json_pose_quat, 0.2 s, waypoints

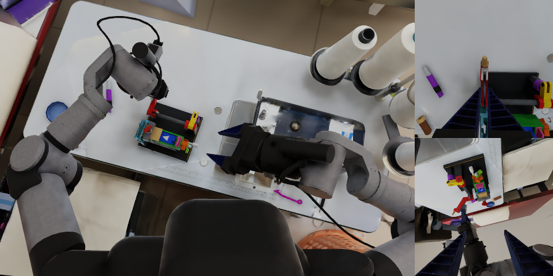R 289 -23 285, 22 68 -70, -87 45 17, 63. L 477 161 138, 21 -7 -98, -33 -94 0, 12. Camera 145 -1 1159, 18 0 -98, 0 -100 0
{"right": {"position": [0.289, -0.023, 0.285], "rotation": [0.283, -0.450, 0.804, 0.265], "gripper": 0.063}, "left": {"position": [0.477, 0.161, 0.138], "rotation": [0.016, 0.980, -0.165, 0.108], "gripper": 0.012}}

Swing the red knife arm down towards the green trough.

{"right": {"position": [0.289, -0.024, 0.285], "rotation": [0.283, -0.450, 0.804, 0.266]}, "left": {"position": [0.479, 0.160, 0.143], "rotation": [0.017, 0.980, -0.165, 0.110], "gripper": 0.013}}
